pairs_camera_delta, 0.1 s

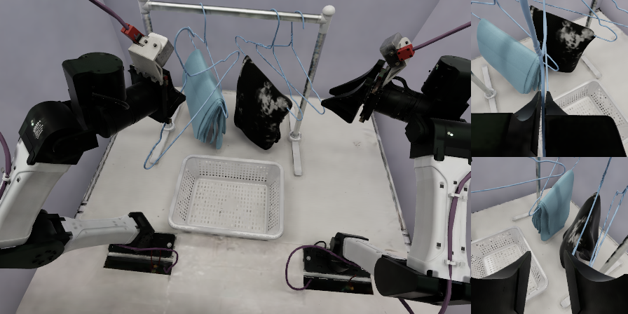R 213 -136 557, -82 -44 38, 58 -69 44, 40. L -121 -133 548, 52 -54 66, 84 46 -28, 4. Camera 846, 2 -55 -83

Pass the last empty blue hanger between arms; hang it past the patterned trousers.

R: position x=-20 y=+15 z=-7 rotation rx=-1.9 ry=-3.9 rz=-5.8 grip=-1 | L: position x=+27 y=+11 z=+2 rotation rx=+1.2 ry=+9.6 rz=+14.0 grip=-4
